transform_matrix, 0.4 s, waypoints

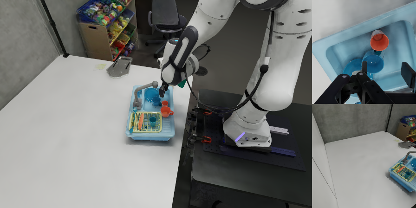R 411 -158 178, 12 -3 -99, 19 98 -1, 57. Camera 300 543 908, 14 -63 -76, -98 -22 0
matrix: -0.975 0.187 0.123 0.411 0.185 0.982 -0.029 -0.158 -0.126 -0.006 -0.992 0.178; gripper: 0.057

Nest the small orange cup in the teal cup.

matrix: -0.981 0.179 0.076 0.402 0.179 0.984 -0.009 -0.155 -0.076 0.005 -0.997 0.091; gripper: 0.058
